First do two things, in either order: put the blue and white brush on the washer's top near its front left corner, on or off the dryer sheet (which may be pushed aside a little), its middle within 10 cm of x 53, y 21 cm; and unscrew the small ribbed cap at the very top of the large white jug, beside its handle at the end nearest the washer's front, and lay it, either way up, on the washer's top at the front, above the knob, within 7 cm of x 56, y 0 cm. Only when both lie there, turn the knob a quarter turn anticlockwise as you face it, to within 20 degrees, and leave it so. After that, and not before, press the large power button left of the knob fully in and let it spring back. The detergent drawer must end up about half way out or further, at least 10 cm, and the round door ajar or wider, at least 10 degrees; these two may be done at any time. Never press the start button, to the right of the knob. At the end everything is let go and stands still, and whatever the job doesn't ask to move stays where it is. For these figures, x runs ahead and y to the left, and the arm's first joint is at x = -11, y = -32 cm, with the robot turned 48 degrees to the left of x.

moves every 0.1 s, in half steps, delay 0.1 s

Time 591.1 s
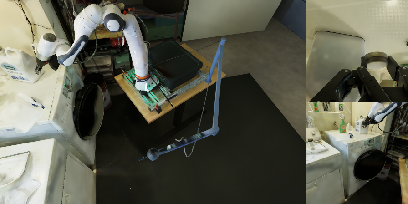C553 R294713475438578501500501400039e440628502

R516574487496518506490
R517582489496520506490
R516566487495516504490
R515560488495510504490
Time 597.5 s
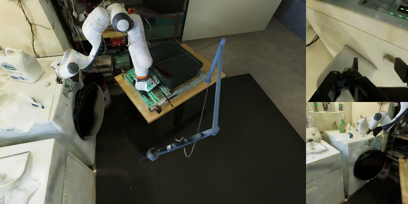C553 R320726480430558542502560420062e451623497

R570494520547474499505
R568500518549474498506
R564504515549474498500
R561510512547474499500
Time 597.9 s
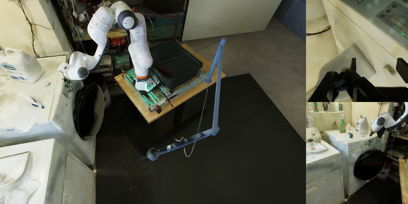C553 R329725483426548547511578438068e457621499

R558514510545470499500
R554522507544468498500
R552528505542464498500
R548536502542464496500
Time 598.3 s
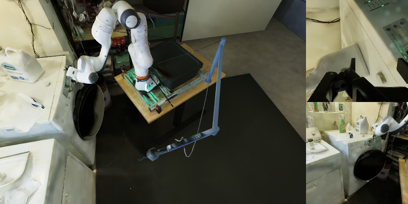C553 R336727485420537548518590461069e460621499

R548542501542462496500
R544550498541462495500
R540556493539462495500
R533562491539462495500
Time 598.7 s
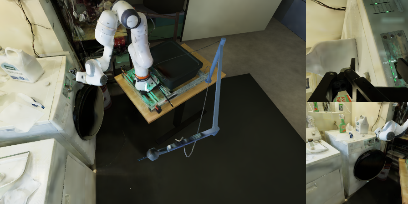C553 R342732487413528541524596486069e460621499

R528570489541462495500
R525574486541462495500
R522576485540464493500
R518574484540464493500
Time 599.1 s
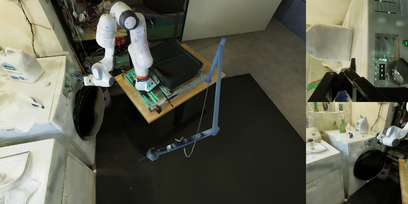C553 R345738487407521531525596511069e457622497

R515572483540462493500
R511574485539460495500
R508576488539460495500
R502574493537460496500
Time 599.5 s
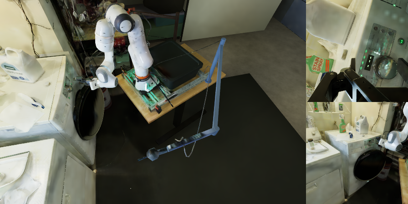C553 R347745484403515517521591536069e450624493

R497572493535462495500
R499558496524472495500
R497554497523474493500
R495548493521474494500
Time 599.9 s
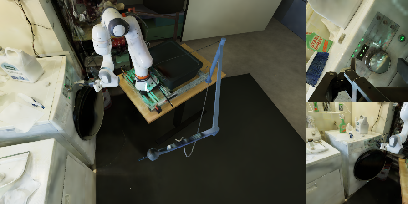C553 R346751482401513503512583554069e443628490

R493546494522474496500
R496540500515482494500
R495542498515482494500
R494542491515480494500
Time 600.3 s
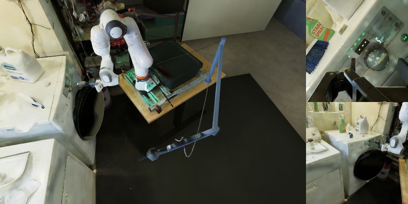C553 R345753482401512495506577564069e441630488

R493544483517476493500e536564320
R490544480517474493500e546580301
R488540485512478493500e540572334
R484530491509484494500e531560376
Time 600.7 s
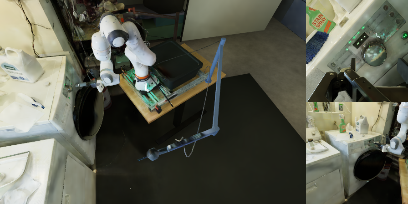C553 R346756481401512488501572569069e443633475

R483526500506492493500
R487524510501498491500
R489522515499500492500
R493520516496502491500
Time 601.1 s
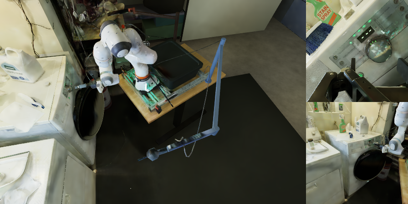C553 R344757478402512483495569572069e447639463

R497520514496502491500
R497518510498500490500
R499514503500500494500
R499508498
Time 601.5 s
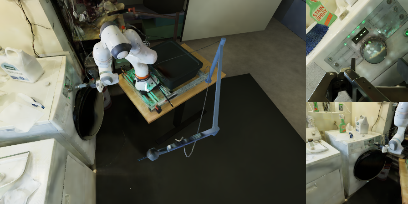C553 R344758480402514484498570572069e447640462

R501506497
hold
hold
hold
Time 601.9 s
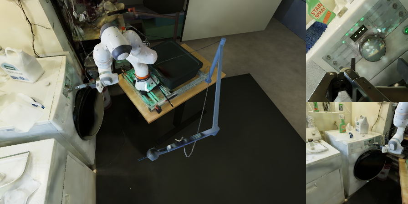C553 R344760480403516483499570572069e447641460

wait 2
R476502499
R458504497
R445508498
R447512502e491546454
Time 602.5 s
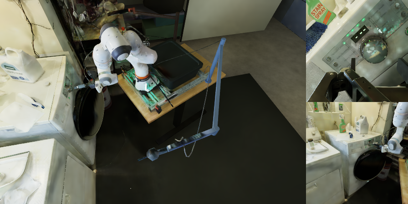C553 R341759479402515484499570572069e447642459

R453514501e496552448
R461516498
R468514495
R473512496e509548451
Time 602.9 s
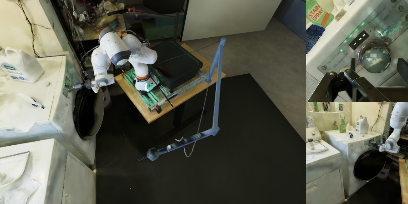C553 R335760479402515484499570571069e446646456

R475508497e513546452
R478506498
R481506497
R485506500e515544457
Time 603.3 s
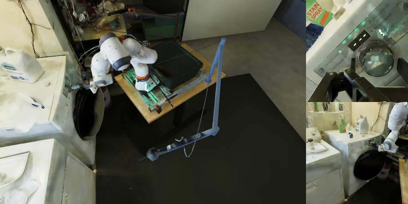C553 R331761478403516483499570572069e447651450

R486504503e518544458
R491502504500500500460
R494502500500500500460
R495502504501500502460
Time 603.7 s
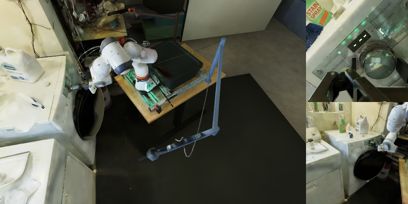C553 R330762478403516483499570571062e448655446

R498500505501502502460
R496498501499500503460
R496498501499500503460
R496498501499500503460
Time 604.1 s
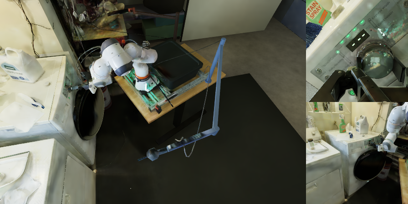C553 R330762478403517483499570572052e449656445

R496498501
R496498501
R496498501
R496498501
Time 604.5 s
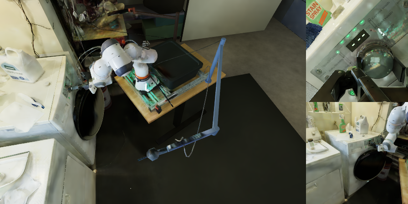C553 R330762478403516483499570571052e449657444

R496498501
R496498501
R496498501
R496498501
R496498501
R496498501
R496498501
R496498501
R496498501531494507490
R496498501563490512490
R496498501602484520490
R496496501628480525490e583620416
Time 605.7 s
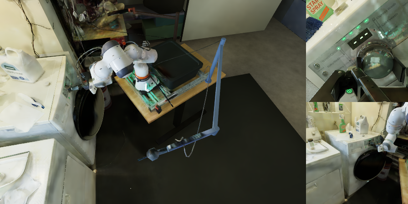C553 R330762478403516483495557582052e451660442

R496496501644478527490e598646412
R496496500653476528490
R496496500651476528490
R497496497644476527490
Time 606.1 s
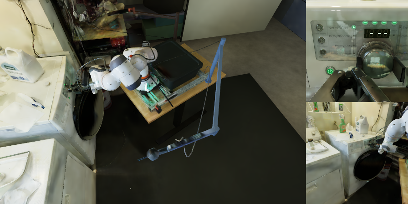C553 R330762479403516484484501599052e461674432

R497496497619480524490
R497496497595484518490
R496496495563488512490
R496496495537494507490e514528499
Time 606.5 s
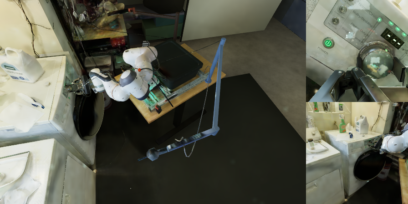C553 R330762479403515484478441578053e473694426

R496496495519496505490e502502499
R496496495512498502490
R496498495507498502490
R496498495
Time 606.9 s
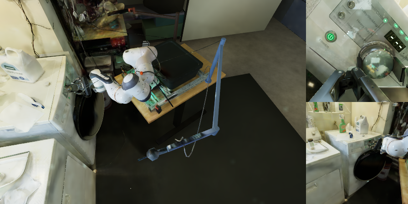C553 R330762479403515483477431568053e476700426

R496498495
R496498495
R496498495504500500518
R496498495504500500518
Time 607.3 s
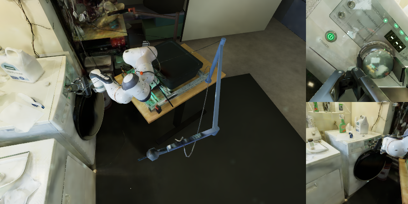C553 R330762479403515483477430568053e476700426

R496498495504500500518
R499498498503500501512
R504502509
R507504512
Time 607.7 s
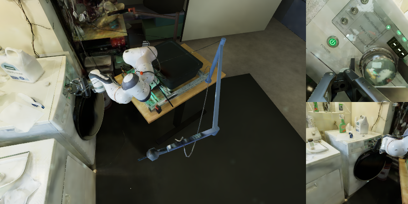C553 R328761477403514482477429567070e476700426

R507504512
R508504510
R507504506
R508504503
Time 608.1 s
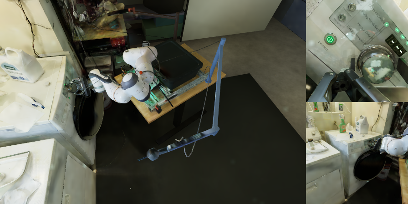C553 R328762478402514483478429567070e475699426

R506502500
R504500499
R532496500495502498500
R561492502488506496500
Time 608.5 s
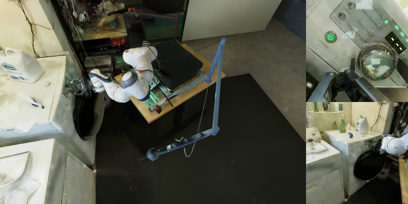C553 R329762479402515484478429567070e475697426

R563492501488506496500
R558496488476512492484
R545502478466518490484
R532510468457524485470
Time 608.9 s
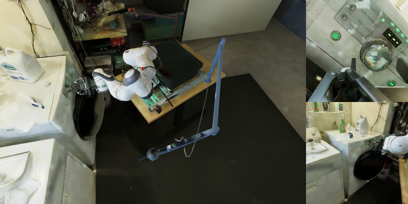C553 R337762479402516486479434572063e480691427

R525514460453526484480
R518514458450528483468
R512514454448530484474e485410523
R506512457448530484467e476412527
